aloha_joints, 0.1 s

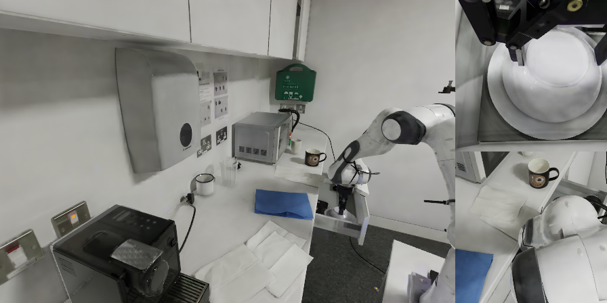R joints -28 33 -14 -122 17 153 -69, 411 -391 -149, -1 0 -100, 26 -97 0, 80. Camera 226 789 591, 60 -71 -36, -76 -64 -1
[-0.483, 0.577, -0.249, -2.124, 0.294, 2.663, -1.203, 0.92]

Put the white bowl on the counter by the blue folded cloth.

[-0.476, 0.559, -0.254, -2.142, 0.289, 2.659, -1.197, 0.92]
